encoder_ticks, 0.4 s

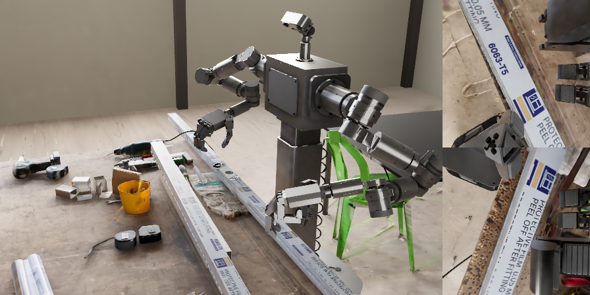R joints -48 37 -34 -144 -64 90 90, 246 -340 93, -4 7 -100, -97 24 5, 65, tips -59 -56 143, -78 -132 143, -53 -148 140, -6 -90 63. L joints -30 -70 -155 134 -125 -51 -105, 263 441 92, -14 -4 -99, 99 4 -14, 62, tips -58 76 133, -68 144 127, -47 172 130, -11 105 32. Camera 943 1678 861, -32 -88 -34, -94 34 0
1497,2467,1663,413,1320,3071,3069,65,-59,-56,143,-78,-132,143,-53,-148,140,-6,-90,63,1711,1247,279,3573,624,1469,852,62,-58,76,133,-68,144,127,-47,172,130,-11,105,32

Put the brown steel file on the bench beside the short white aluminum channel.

1494,2511,1700,416,1358,3086,3019,66,-59,-56,143,-78,-132,143,-52,-147,140,-6,-90,63,1711,1247,279,3573,624,1469,852,65,-59,77,133,-68,143,127,-47,172,130,-11,105,32
